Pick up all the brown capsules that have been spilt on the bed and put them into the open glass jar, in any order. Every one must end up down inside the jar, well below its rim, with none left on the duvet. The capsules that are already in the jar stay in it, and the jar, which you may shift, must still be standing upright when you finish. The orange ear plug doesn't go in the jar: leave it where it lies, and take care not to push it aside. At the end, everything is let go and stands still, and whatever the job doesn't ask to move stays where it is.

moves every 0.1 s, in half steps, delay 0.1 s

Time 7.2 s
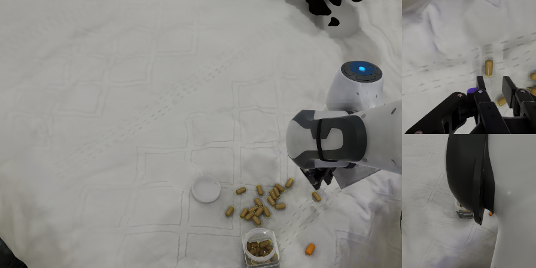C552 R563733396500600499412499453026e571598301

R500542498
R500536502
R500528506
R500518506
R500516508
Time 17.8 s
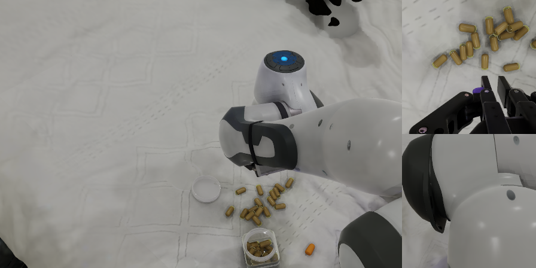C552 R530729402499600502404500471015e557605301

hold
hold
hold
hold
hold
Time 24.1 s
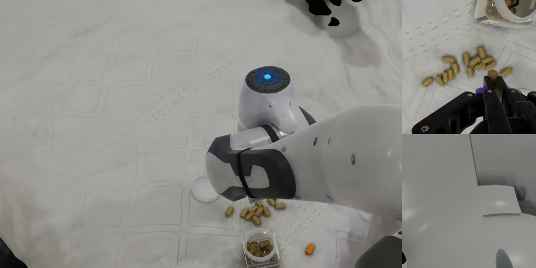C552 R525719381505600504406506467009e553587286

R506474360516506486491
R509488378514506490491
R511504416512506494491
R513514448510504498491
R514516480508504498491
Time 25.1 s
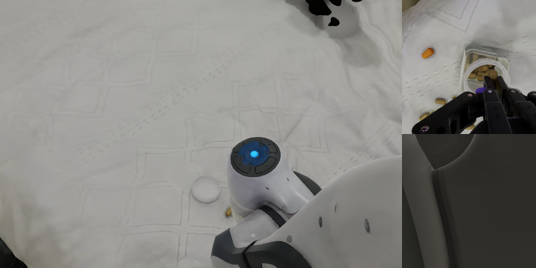C552 R525719353512599510407515467009e552574270

R502498516506504498491
R502498516506504498491
R500498514506504500491
R498500512
R498500508
R498502504
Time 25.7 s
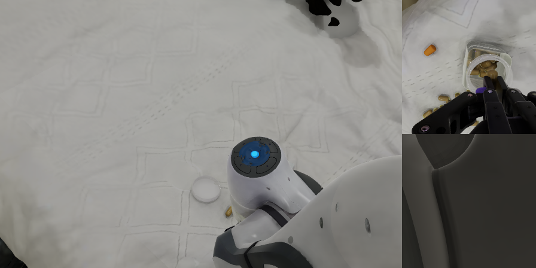C552 R525718355512599512406515470009e552574270

R498504502
R500504502
hold
hold
hold
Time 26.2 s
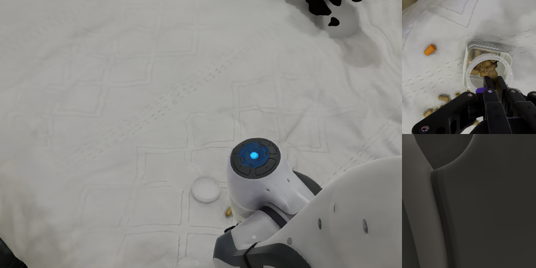C552 R525719355513598512406516470009e552575270

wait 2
R500506502
R500512502
R502526504
R504536506
R504538506
R504536506
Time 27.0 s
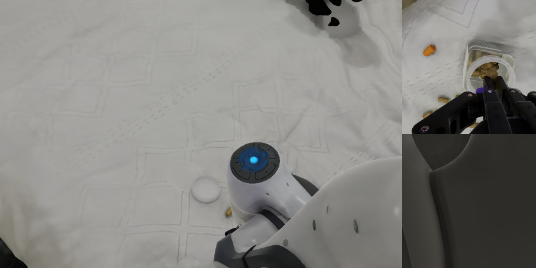C552 R526722355513598513406516470009e551576272

R500528506
R498524504
R496522504
R496520502
R496520500
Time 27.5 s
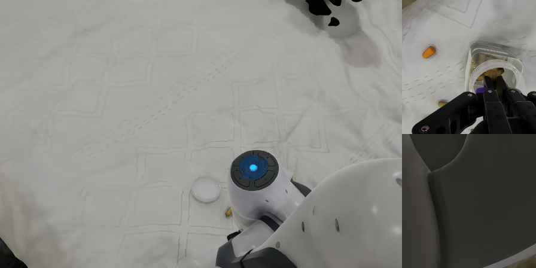C552 R527726356514598513406518469009e548579274

R494520500
R494514500
R492510498
R492506498
R492504498
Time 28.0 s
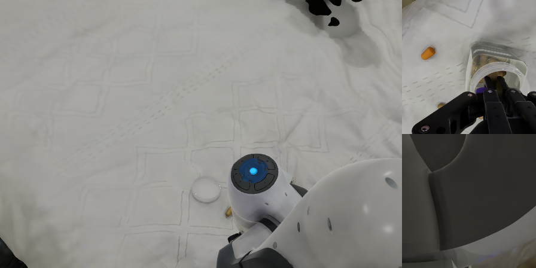C552 R528729357515598514407518469009e548581275

R492502498
R492502496
R494502498
R496502498
hold
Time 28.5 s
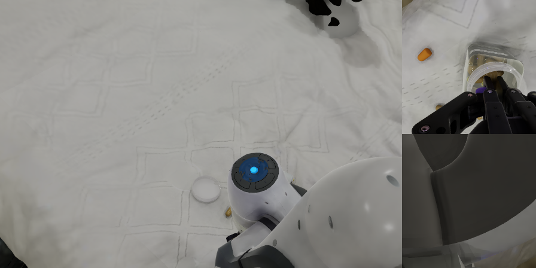C552 R527729356513598513406516471009e548581276

hold
hold
hold
hold
R502498500500500498514
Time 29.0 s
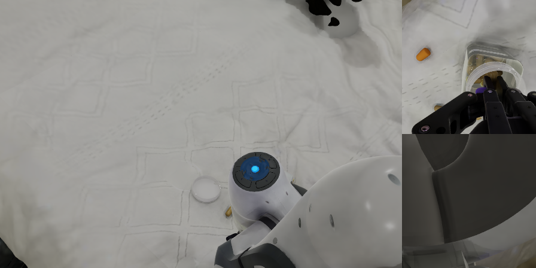C552 R527729356512598512406516470009e548581276

R500498500502500498506
R500484496502500498506
R500468492
R498442486
R498418482
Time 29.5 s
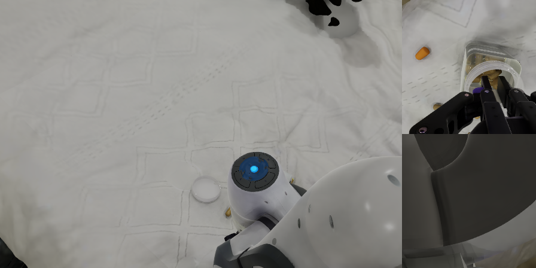C552 R526728357512598513406516469014e549580275

R514402506498508498500
R532392532496514500500
R555414571496534504500
R565440605494552508500
R571474623492564510500
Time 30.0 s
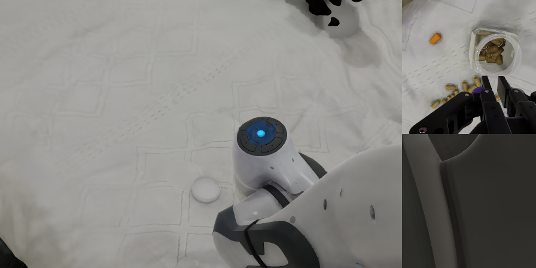C552 R528713364511599512403513478014e553576273

R569500631492568510500
R564524633492572510500
R558540633490574508500
R551556631490574510500
R547566631490576510500
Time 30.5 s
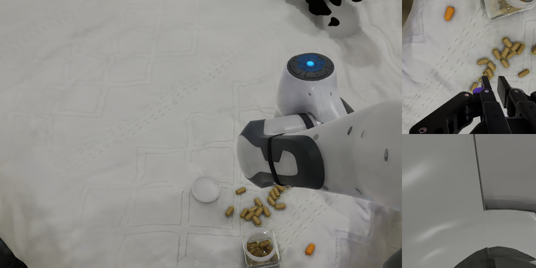C552 R542712387505600505402504518014e557584285

R537572612492564508500
R529576594492554506500
R513568566494536502500
R502558544496522500500
R496540526496512500500
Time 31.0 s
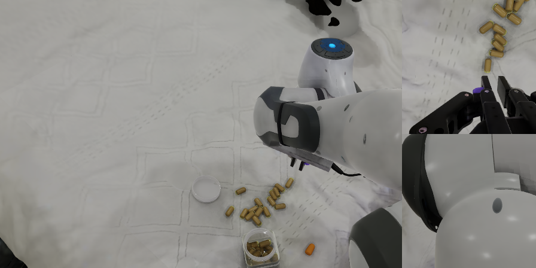C552 R550724404500600501412499548014e558600299

R494526514496510500500
R496512508496508500500
R498502504496508498500
R498498500496508498500
R498498500498508498500
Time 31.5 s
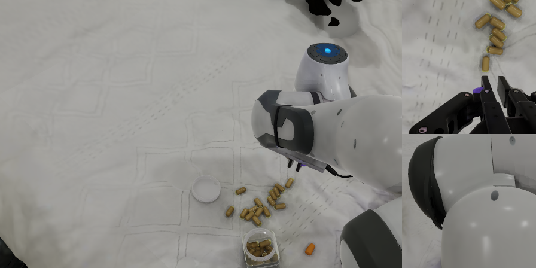C552 R550729406499600501413499550014e558606302

R500498498498508498500
R500498498496508498500
R500500498496506498500
hold
hold
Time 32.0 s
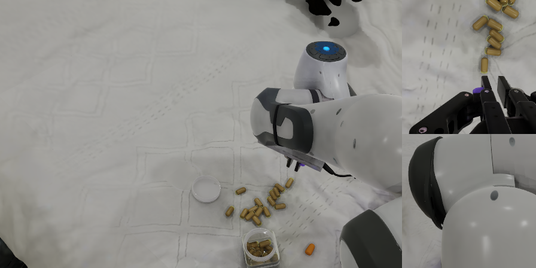C552 R549728406499600500415500552014e558606302

R506500500
R506500500
R506498500
R504498500
hold
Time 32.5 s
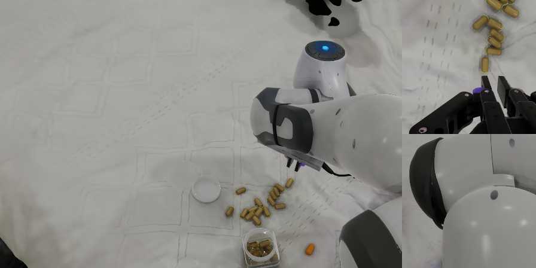C552 R550729406500600499415500553014e558606302

hold
hold
hold
R498516498500500500511
R496532498500500500511
R496552498500502500509
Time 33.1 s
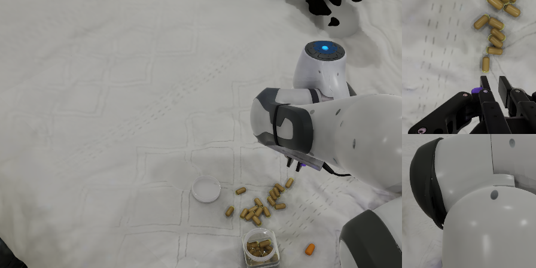C552 R550729406500600499415501553021e558607302

R494562500
R492564506
R492556510506502502500
R492546514506502504500
R492536514506502504500
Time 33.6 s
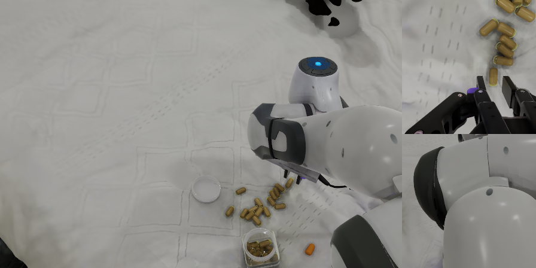C552 R550739404502600497415504553026e557612304

R492528514506502504500
R492522514506502506500
R490522512506502506500
R490522512506502506500
R490520512504502506500
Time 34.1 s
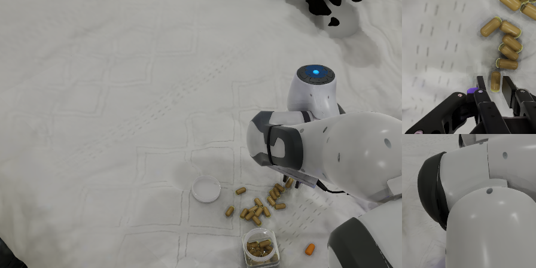C552 R550743404502600497415503553026e557615305

R490516510504502504500
R492510508504502504500
R492508506504502506500
R492504506506500506500
R492504506506500506500
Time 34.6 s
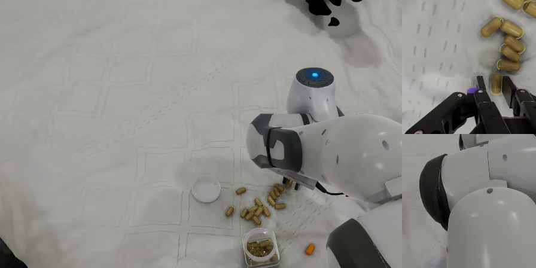C552 R550745404502600497415504553026e557616306

R492504506504500506500
R492504504504500504500
R492504504504500504500
R492504504504500504500
R494504502
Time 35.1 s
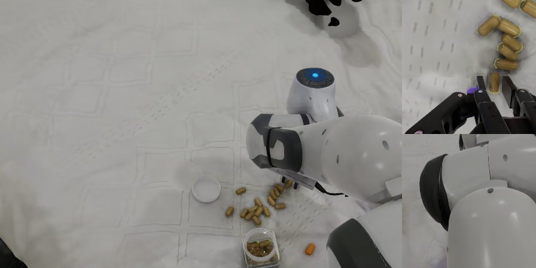C552 R550745405502600498416502554026e557617306

hold
hold
R502500496
R502498496
R502498496
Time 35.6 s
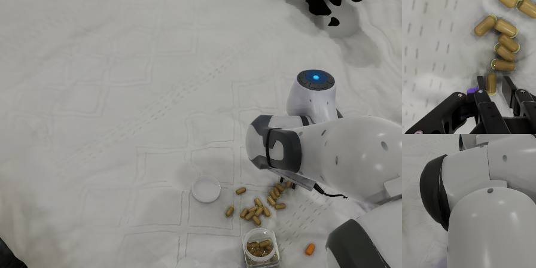C552 R549746406500600500416501554026e557617306

R502498496
R502498496
R502498496
R502498496
R502498496
R502498496
R502498498
hold
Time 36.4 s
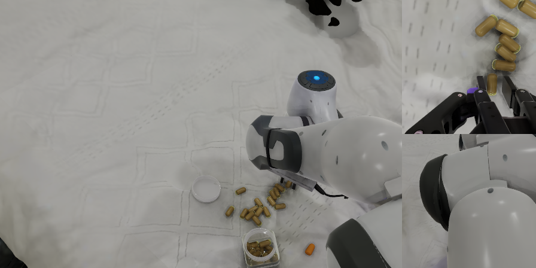C552 R549746405500600500415500553026e557617306

hold
hold
R500498500500500500473
R500500500500500500473
R500498500500500500476
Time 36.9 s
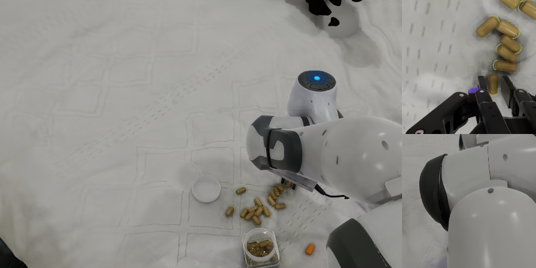C552 R549746405500600499415501553018e557616306

R498496502500500500486
R498482502500500500491
R498468502500500500491
R492440486500500500491
R488418468
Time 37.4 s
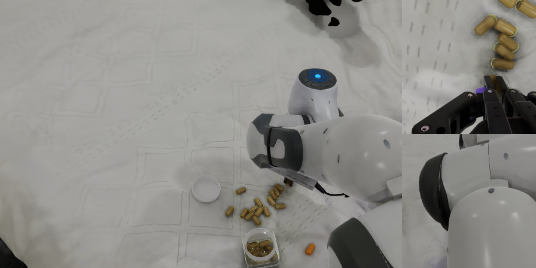C552 R549744406500600500416500554009e557614305

R473402432
R461394402498500496491
R453400375502500490491
R450408361508502486491
R450420351512504482491
